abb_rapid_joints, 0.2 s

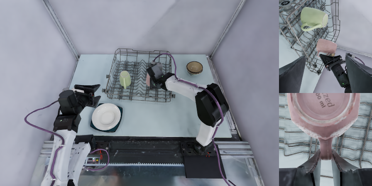R joints 37 107 77 -24 18 30, 385 -61 100, 63 8 -77, 5 -100 -7, 15. L joints 5 35 33 -24 12 -78, 261 258 230, 89 -14 -42, 40 -15 90, 69. Camera -119 12 855, 51 2 -86, 1 -100 -2
T_ROB_R: MoveAbsJ [37.2,107.0,76.6,-24.3,18.4,29.9], vmax, fine, tool0;
T_ROB_R: g_MoveTo 15.3;
T_ROB_L: MoveAbsJ [5.1,34.7,33.0,-24.1,12.4,-78.5], vmax, fine, tool0;
T_ROB_L: g_MoveTo 69.4;

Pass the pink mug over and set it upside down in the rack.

T_ROB_R: MoveAbsJ [37.6,110.1,77.4,-25.6,22.2,30.1], vmax, fine, tool0;
T_ROB_R: g_MoveTo 0.0;
T_ROB_L: MoveAbsJ [6.1,35.9,34.9,-25.3,13.4,-78.0], vmax, fine, tool0;
T_ROB_L: g_MoveTo 69.7;
